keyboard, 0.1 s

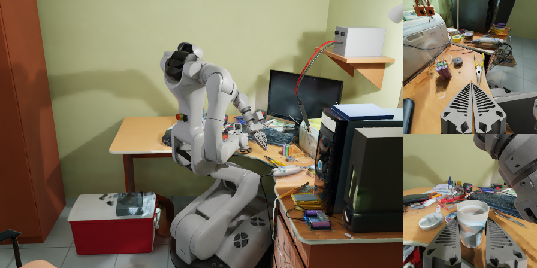R 195 796 2074, -4 34 94, 100 0 4, 77. L 371 805 1962, 40 70 -60, -84 1 -55, 0. Base. Camera 848, 0 34 94, 100 0 0

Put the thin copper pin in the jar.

R> x40 L> r6 w4
